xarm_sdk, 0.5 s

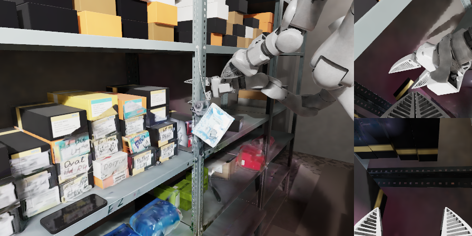R 609 5 239, 85 50 -18, 16 9 98, 89. L 397 47 329, 84 -35 -41, -54 -58 -61, 0. Camera -103 945 397, 62 -74 -24, -77 -64 0
right.set_servo_cartesian([609.2, 5.4, 239.5, 100.4, -0.3, 120.6])
right.set_gripper_position(631)
left.set_servo_cartesian([396.6, 47.3, 329.3, -124.1, -42.8, -87.8])
left.set_gripper_position(0)

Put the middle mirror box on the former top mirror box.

right.set_servo_cartesian([634.3, 69.9, 196.9, 101.4, -0.4, 121.4])
right.set_gripper_position(647)
left.set_servo_cartesian([396.6, 47.2, 329.4, -124.1, -42.9, -87.8])
left.set_gripper_position(3)
